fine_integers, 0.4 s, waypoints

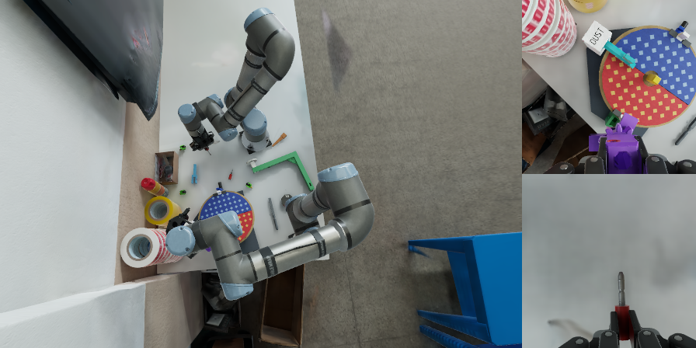R 264 -350 54, -2 16 -99, 99 16 1, 13. L 386 126 386, -4 -3 -100, -88 -47 5, 27. Camera 219 244 1429, -11 -24 -96, -91 42 0
26373,-35040,5422,-19566,-22961,-1684,1294,38620,12585,38628,26522,-15914,-277,2721

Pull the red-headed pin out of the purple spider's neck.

26257,-35125,4764,-19559,-22948,-1663,0,38892,13664,38829,26780,-15854,-161,11
